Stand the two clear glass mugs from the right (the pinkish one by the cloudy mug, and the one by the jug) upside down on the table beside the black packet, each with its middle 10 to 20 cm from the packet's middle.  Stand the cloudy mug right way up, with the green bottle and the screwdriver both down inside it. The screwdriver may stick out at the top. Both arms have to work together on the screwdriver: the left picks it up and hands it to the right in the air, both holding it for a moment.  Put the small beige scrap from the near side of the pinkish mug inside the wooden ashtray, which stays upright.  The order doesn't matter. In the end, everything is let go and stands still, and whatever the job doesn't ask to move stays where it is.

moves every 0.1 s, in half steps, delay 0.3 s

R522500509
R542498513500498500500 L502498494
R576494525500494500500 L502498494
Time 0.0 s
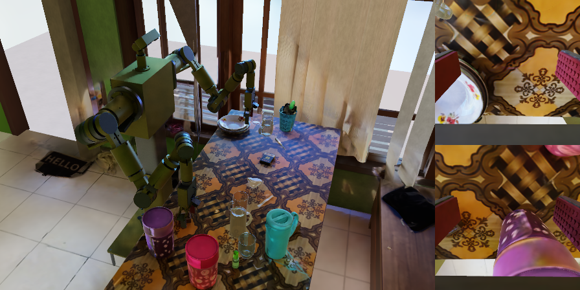C535 R470797532499600498465498406082e428767537 L546797736501600498469498405084e507767761

R601494533500492500500e549448492
R606492536500492500500e553440492
R604492532500494500500
R606492536500494500500
R608492536500492500500
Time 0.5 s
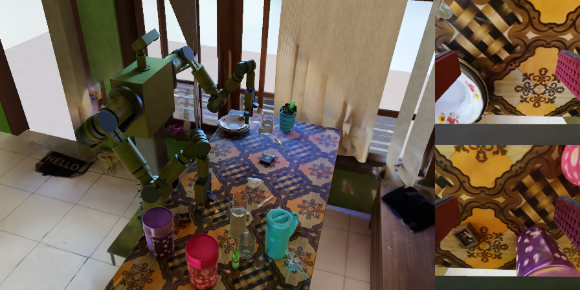C535 R491797540499600499471499404082e437758539 L546797736501600498469498405084e507767761

R608492536500492500500
R606492536500492500500
R596500534500494500500e552400530
R587506530500496500500e547392537
R546524508
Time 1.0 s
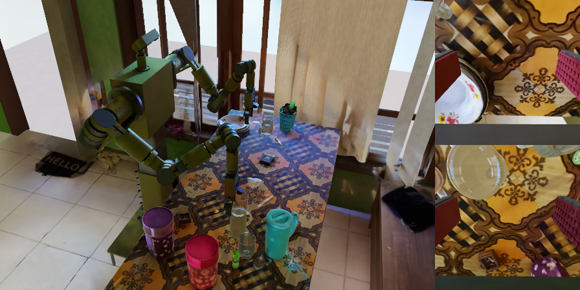C535 R521796551500600501479501402082e451741546 L546797736501600498469498405084e507767761

R511538500
R498528495
R498506495
R499500493
R499498493
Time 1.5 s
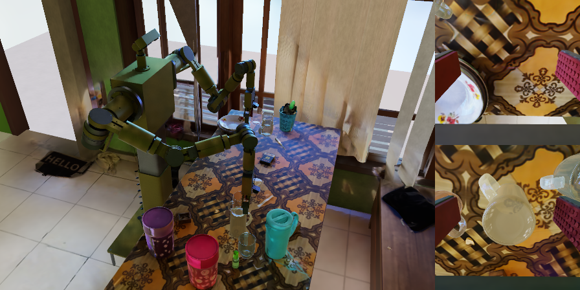C535 R532803556500600501482501402082e458727551 L546797736501600498469498405084e507767761

R499498493
R498498495
hold
Re500492494
R505512498
R511526494e505490509
R505536498
R499540502
R485538505
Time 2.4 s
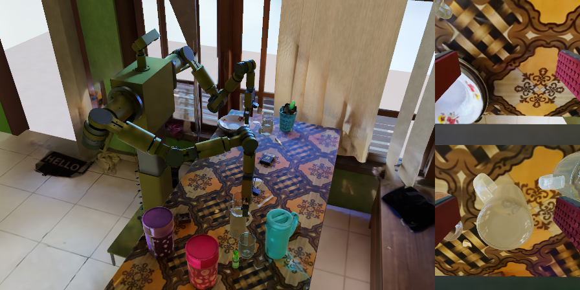C535 R533806555500600501481501402082e458729551 L546797736501600498469498405084e507767761

R474532504
R465530505e474542459
R460528507e471540455
R467530501
R477530503
